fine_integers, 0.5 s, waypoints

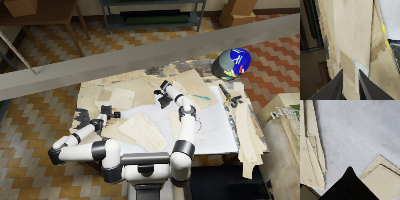R 487 -118 92, -22 26 -94, 60 -72 -34, 0. L 497 272 106, 81 -19 -56, -55 12 -83, 21. Camera -160 -24 1204, 54 0 -84, -4 -100 -2
48679,-11830,9163,-26403,-9580,1706,0,49677,27231,10615,-14731,18386,-9893,2145

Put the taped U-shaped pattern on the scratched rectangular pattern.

48594,-11721,9155,-26426,-9606,1677,0,49699,27831,10615,-14829,18222,-9710,2156
